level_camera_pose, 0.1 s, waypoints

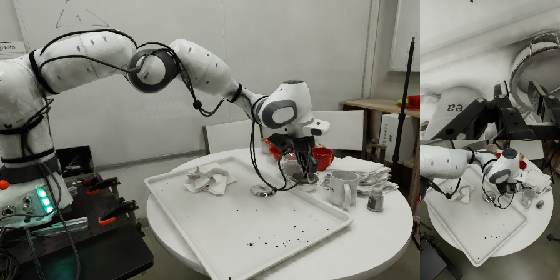R 320 419 843, 19 98 3, -14 -1 99, 31. Camera 485, -2 29 96, 100 7 0
R580605461519598503486499599031

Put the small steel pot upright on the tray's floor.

R580606461519598504486499599030
